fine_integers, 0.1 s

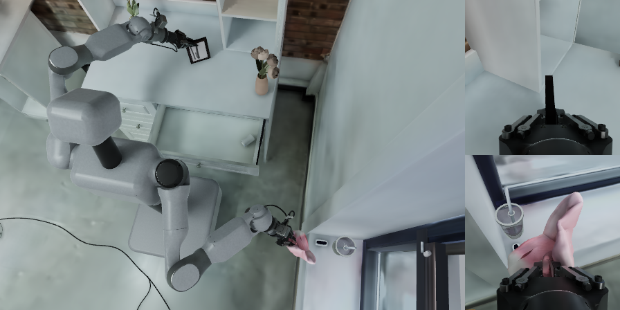R -118 -697 290, -15 -57 -81, -97 26 0, 12. L 714 -83 489, 35 -65 -67, -88 -47 0, 13. Camera -256 -545 1764, 32 13 -94, 19 -98 -7
-11805,-69681,28962,15791,-20534,5150,1235,71446,-8276,48925,21815,-13031,9760,1297

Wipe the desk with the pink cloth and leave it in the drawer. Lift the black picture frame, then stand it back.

-6665,-67150,32704,17290,-19643,5549,0,71418,-8267,48926,21831,-13029,9734,0
